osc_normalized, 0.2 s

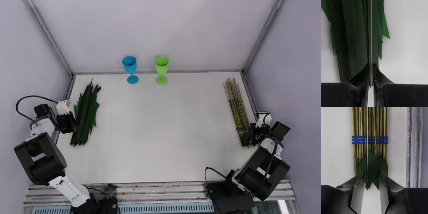R 226 -487 68, 73 -12 -67, -12 -99 5, 20. L 393 391 74, 52 -36 -77, -15 -93 33, 2. Camera -132 26 985, 54 -7 -84, -14 -99 -1

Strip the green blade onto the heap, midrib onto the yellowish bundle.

[-0.007, 0.008, -0.014, 0.009, 0.015, 0.002, 0.78, -0.001, 0.000, -0.008, -0.002, 0.008, 0.000, 1.00]
